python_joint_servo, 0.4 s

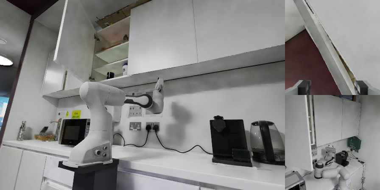R joints -106 -80 88 -140 -94 87 55, 428 -138 575, -3 -8 100, 83 56 7, 58. Camera -517 -570 158, 82 51 25, 52 -85 3
arm.servo_j([-1.856, -1.396, 1.542, -2.437, -1.645, 1.515, 0.959])
arm.gripper.move(0.058)

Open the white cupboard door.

arm.servo_j([-1.959, -1.383, 1.438, -2.358, -1.777, 1.599, 0.932])
arm.gripper.move(0.060)
